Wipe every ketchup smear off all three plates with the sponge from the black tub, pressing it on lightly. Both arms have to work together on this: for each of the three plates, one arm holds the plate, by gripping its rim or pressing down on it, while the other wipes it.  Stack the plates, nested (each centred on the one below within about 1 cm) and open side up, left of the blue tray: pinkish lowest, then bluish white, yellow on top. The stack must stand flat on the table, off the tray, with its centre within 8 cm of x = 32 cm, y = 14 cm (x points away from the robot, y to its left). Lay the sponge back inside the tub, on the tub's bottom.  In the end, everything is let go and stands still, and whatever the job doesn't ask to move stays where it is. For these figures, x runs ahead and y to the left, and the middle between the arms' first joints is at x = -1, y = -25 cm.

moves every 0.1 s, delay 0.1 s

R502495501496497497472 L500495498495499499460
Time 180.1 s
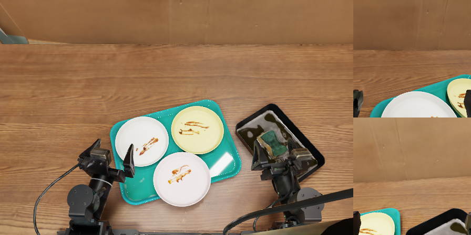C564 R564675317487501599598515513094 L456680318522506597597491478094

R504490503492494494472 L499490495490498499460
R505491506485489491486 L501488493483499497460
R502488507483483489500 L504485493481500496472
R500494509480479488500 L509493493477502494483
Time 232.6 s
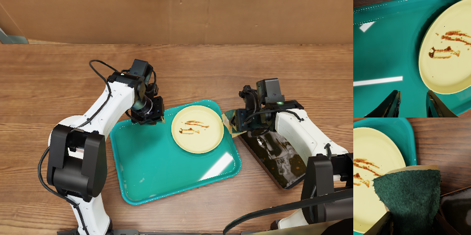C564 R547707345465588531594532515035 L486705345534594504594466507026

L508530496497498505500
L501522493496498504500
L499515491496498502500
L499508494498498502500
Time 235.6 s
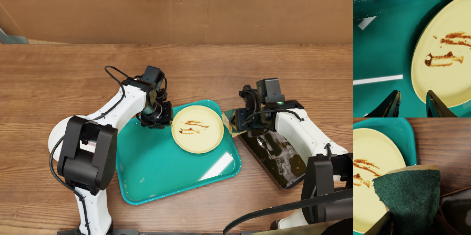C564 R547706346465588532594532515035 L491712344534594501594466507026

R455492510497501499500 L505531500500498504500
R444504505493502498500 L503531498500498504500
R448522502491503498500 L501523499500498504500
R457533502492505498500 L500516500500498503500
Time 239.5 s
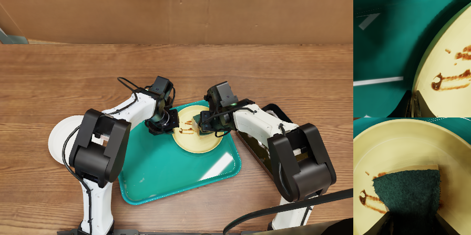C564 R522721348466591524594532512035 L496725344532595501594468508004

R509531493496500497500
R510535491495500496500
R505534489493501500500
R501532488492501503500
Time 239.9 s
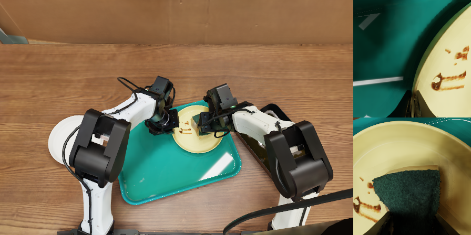C564 R522723350464589527593533514035 L496725344532595501594468508004

R488527486492501504500
R475524484492500504500
R470521483493501499500
R465519482494500496500
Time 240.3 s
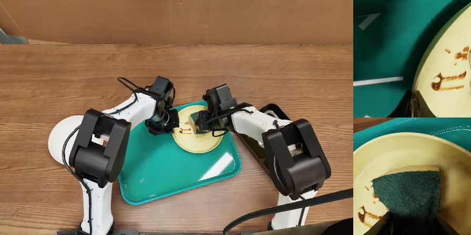C564 R519723352460587529592537513035 L496725344532595501594468508004

R472520479494500492500
R483520478494501490500
R496517481495501488500
R503513485497500488500
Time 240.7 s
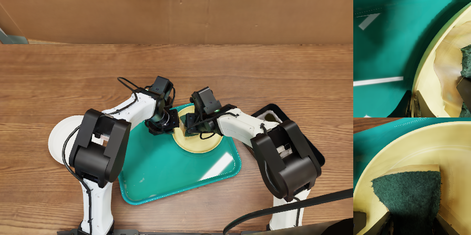C564 R510723350465589530594532513035 L496725344532595501594468508004

R521518484495499489500
R537523482493500489500
R542521486493499493500
R544520490493499497500
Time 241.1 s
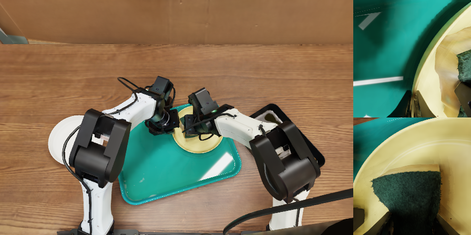C564 R511723349469590529595529514035 L496725344532595501594468508004

R541523494493500499500 L497500501
R536525495493500500500 L497500501
R524528492492501501500 L497500501
R513530490492503502500 L497500501
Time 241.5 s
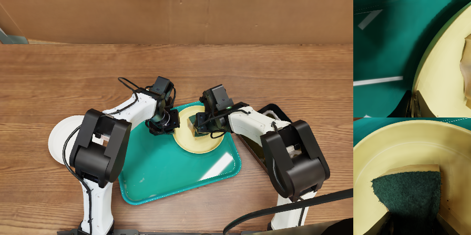C564 R519723350462589526593535514035 L496725344533595501594467508004

R494527488493502502500 L497500501
R479523487494500502500
R474521486495501498500
R468520484495501495500
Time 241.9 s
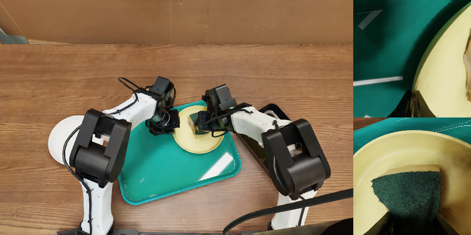C564 R518723352460587528591538513035 L496725344533595501594467508004

R473519481495500492500
R482520479494501490500
R495491489497501494500
R502461500500499500500
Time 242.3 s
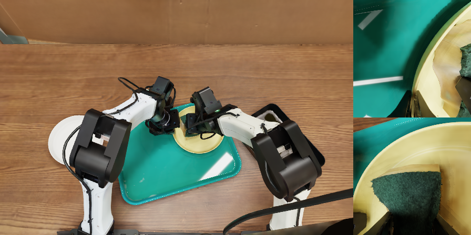C564 R510723350465589529594533513035 L496725344533595501594467508004

R516442501501498502500
R526428504505497504500
R548446499506494504500
R564474488505490502500
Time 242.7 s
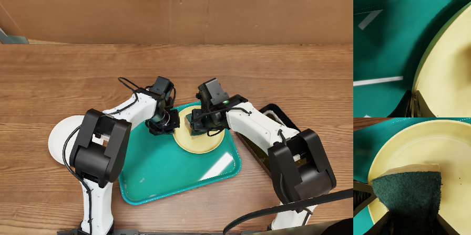C564 R517709347466591525594532512035 L496725344533595501594467508004

R574496479502487500500
R574505473501484499500
R569500478503482501500
R566494480506481502500
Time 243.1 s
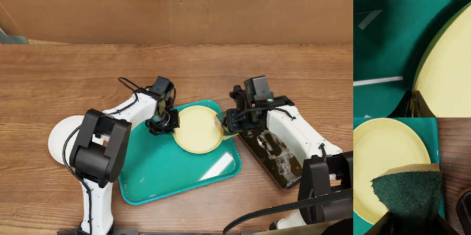C564 R543705342464590524593533516035 L496725344533595501594467508004

R566491487508481502500 L502475506503500499498
R567490492509480502500 L504451511506500498498
R561503494510481502500 L485441505505498498498
R555516498511481502500 L466435502507495497498
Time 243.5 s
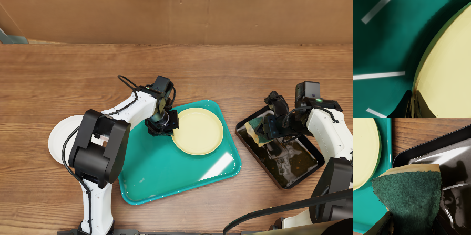C564 R569702336460589523591534525035 L494722341530595497595471509004

R532540491504484502500 L444447500509490496498
R514553488501488503500 L431466497510487496498
R500550489500491503500 L425484486506487497498
R496543487497494504500 L425490482504488497498
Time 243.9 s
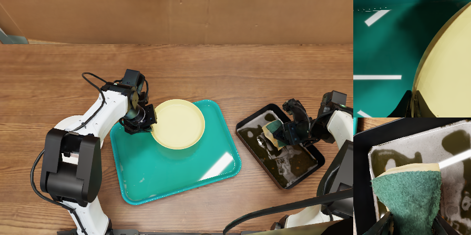C564 R582712335459587525588531537035 L474710339530595504593470521004

R496527490497497503500 L426488484506489497498
R495518492496498501500 L427486484507490496498
R494512492496499501500 L427486485507491497498
R495511492496499502500 L426486488507492497498
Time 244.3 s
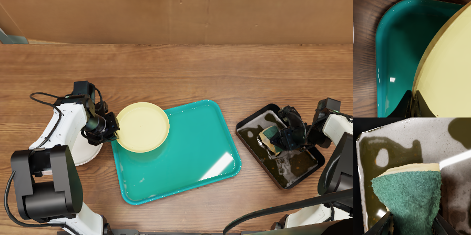C564 R582719334458587524586531540035 L446710333529595509587470539004

R495511492496499502500 L424486491508492498498
R495511492497499502500 L421485495509492499498
R495511493497499502500 L420486497510492500498
R495511492496499502500 L422489495509492500498
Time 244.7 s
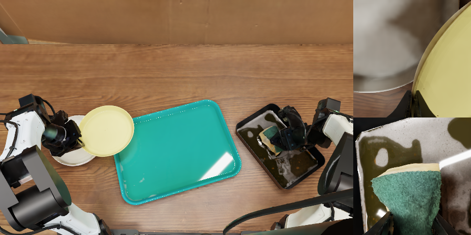C564 R582719334458587523586531540035 L419708327528595514579469552004

R495511492496499502500 L433496495508493500498
R496511493497499502500 L440502499509494501498
R495511493497499502500 L463515499506498499498
R495511492496499502500 L481526496504500498498
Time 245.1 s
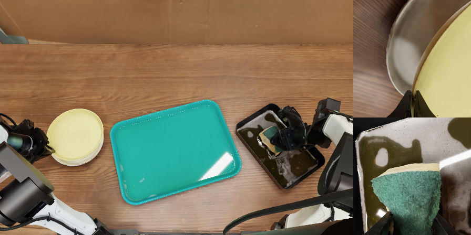C564 R582719334458587524586531540035 L398711322526595518572468561004

R495511492496499502500 L491523501504502499498
R496511493497499502500 L497518502503501498498
R495511492496499502500 L500508505504501498498
R495511492496499502500 L502502508504500498498
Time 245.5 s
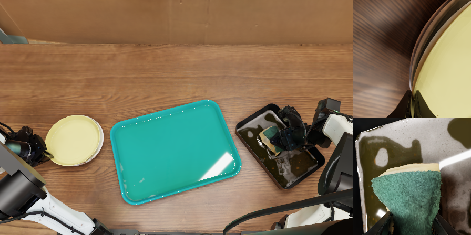C564 R582719334458587524586531540035 L395718321528594518573467561004

R495511493497499502500 L502500508504500499498
R495511493497499502500 L501500507504500499498
R495511492496499502500 L501499506503499499498
R495511492496499502500 L500499506503499499498
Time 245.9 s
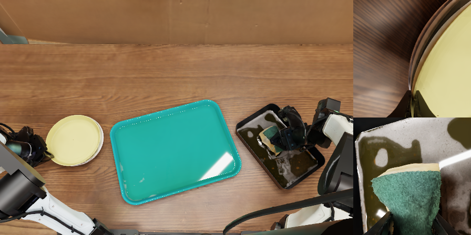C564 R582719334458587524586531540035 L395719321528594519572467560004

R495511492496499502500 L500499506503499499498
R495511492496499502500 L500499506503500499498
R495511492496499502500 L500499506503500499498
R495511492496499502500 L500499506503499499498
R496509493497499502500 L500499506503499499498
R497505496 L500499506503499499498
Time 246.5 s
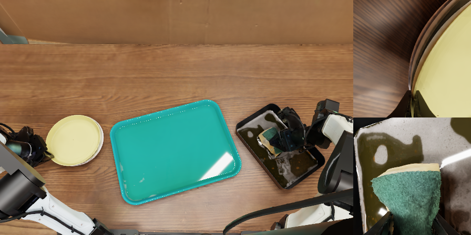C564 R582721333457588522586533539035 L395719321528594519572467560004

R498502498 L500499506503499499498
R498501499 L500499506503499499498
R498501499 L500499506503500499498
R498501499 L501499504
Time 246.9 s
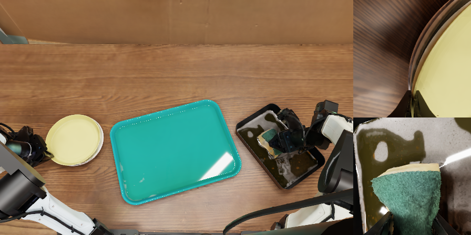C564 R581721332456588521586533539035 L395719322528594519572466560003

R498501499 L500499503
R498501499 L500499503
L500499503
L500499503
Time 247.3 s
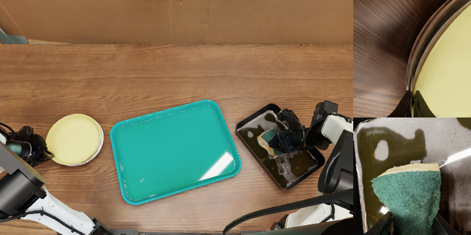C564 R581722332456588520586534539035 L395719322529594520572465560003

L500499503
L500499503
L499499502
hold
hold
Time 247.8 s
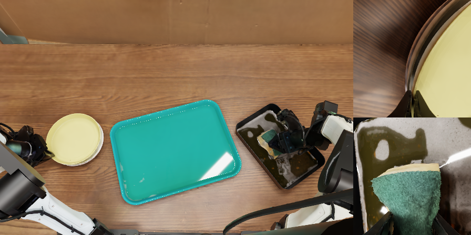C564 R581722332456587520585534539035 L395719322529593521572464560003

hold
L499499501
R500504500 L499501501
R500507500 L499502502
R500509499 L499504501501499500498
R500509499 L499505501
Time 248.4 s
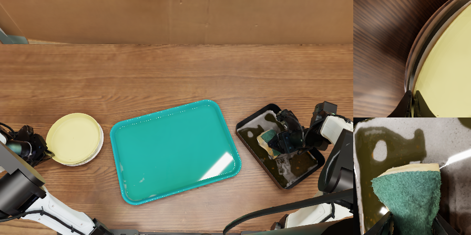C564 R581723332456587521585534540035 L395719323529593522572464559003

R500505500 L501505499
R500502499 L502504498
R500501499500500499531 L503503496498500499524
R500501499500500499531 L503503496498500499524
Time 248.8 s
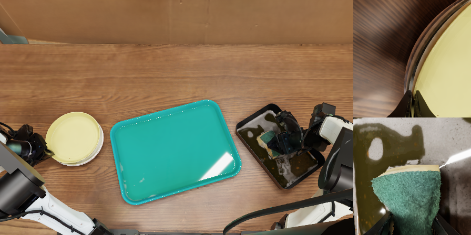C564 R581724332455587521585534540042 L394719324528593523572463559007

R501501499499500499517 L502504496498500499515
R505504497498501497500 L502504495
R509482503501501495500 L493484496500500502500
R512459509503501494500 L485465497502500505500
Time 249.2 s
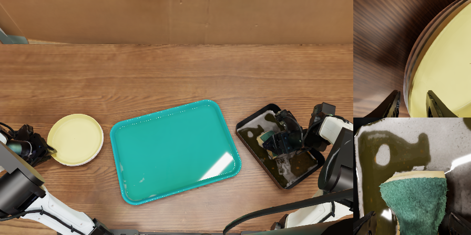C564 R579723333453585522584536540065 L395719324529593523572463559026

R516440509505501494500 L480449496503500506500
R520426514510501493500 L476437495504500508500
R519432510509501494500 L480437493504501508500
R518443506507501495500 L482442493504502508500
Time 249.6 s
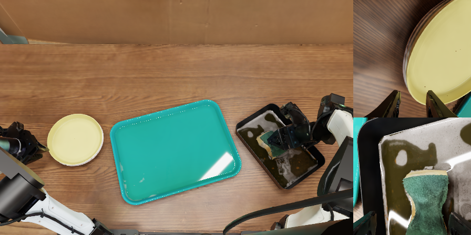C564 R580709332454586521584536540065 L392708322530593522571463560026

R511472501503501496500 L485452493503502507500
R505493496499500497500 L487458493503501506500
R503499496 L495478494501501504500
R504498496 L502495495499501501500
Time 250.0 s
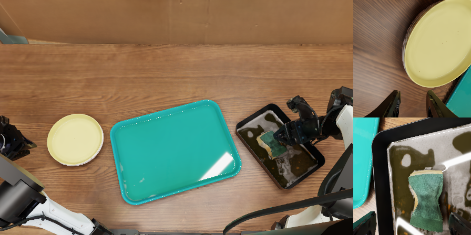C564 R582702332454586522584535541065 L389696320529593523571463560026

R505498496 L503499496
R505498496 L503498495
R505498496 L503498495
R504498496 L503498496
R504498496 L503498496
R504498497 L503498495
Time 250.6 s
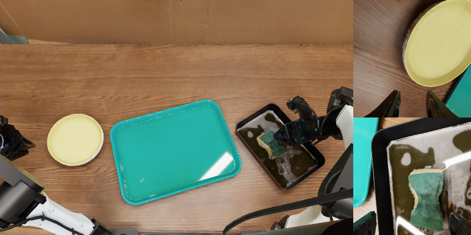C564 R582702332455587521585535541065 L389696320529593523571463560026

R504497497 L503498495
R504497498 L503498495
R504497498 L503498495
R504497498 L503498495
R504497498 L502498496
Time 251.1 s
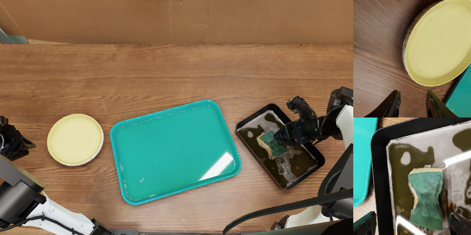C564 R582702332455587521585534540065 L389696320529593523571463560026

R504497498 L501497497
R504497498 L500496497
R504497498 L500496497
R503497499 L500496498
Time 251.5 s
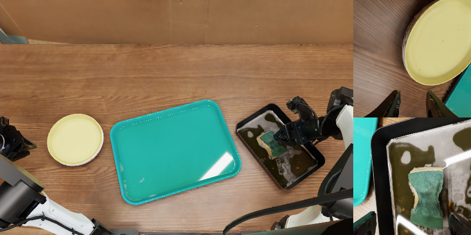C564 R582703332455587520585535540065 L389696320530593522571463560026

R502497500 L500496498
R501497501 L500496498
R501496501 L499496498
R501496501 L499496498
